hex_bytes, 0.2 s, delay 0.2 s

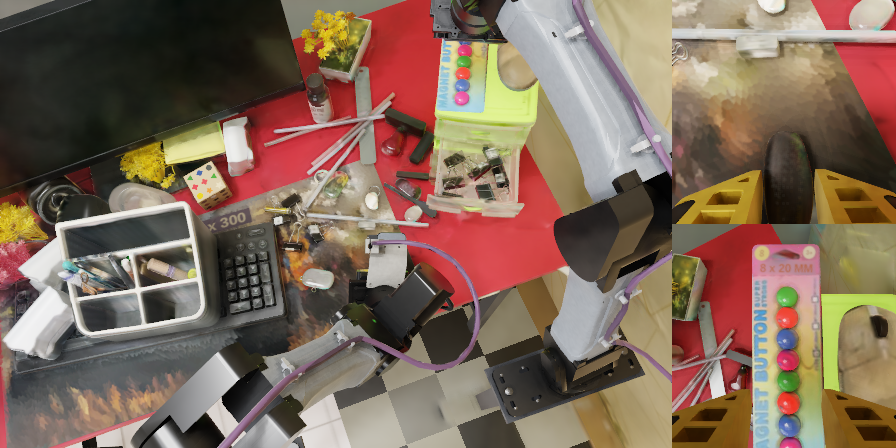R 109 575 490, 8 85 52, 99 1 -16, 32. L -23 842 231, -7 74 66, 99 11 -1, 22. Camera 865, -10 93 36, 99 11 0

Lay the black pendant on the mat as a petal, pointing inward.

800800800800800800A4F75C76D83960086196DFFF
